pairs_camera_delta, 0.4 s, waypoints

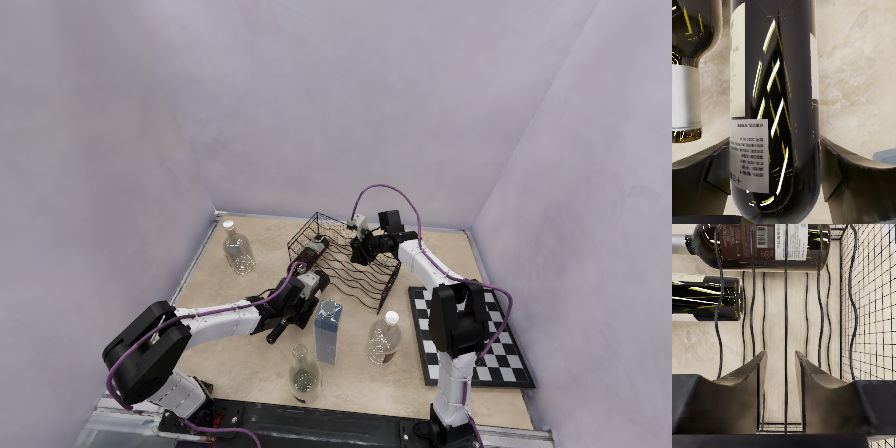R 65 108 912, -70 15 70, 50 -60 62, 30. L -126 278 872, 26 10 96, 85 45 -27, 74. Camera 873, 3 -70 -72

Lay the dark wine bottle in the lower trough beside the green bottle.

R: position x=+0 y=+0 z=+0 grip=-1 | L: position x=+30 y=-33 z=+37 rotation rx=+7.5 ry=+3.3 rz=-3.0 grip=-41
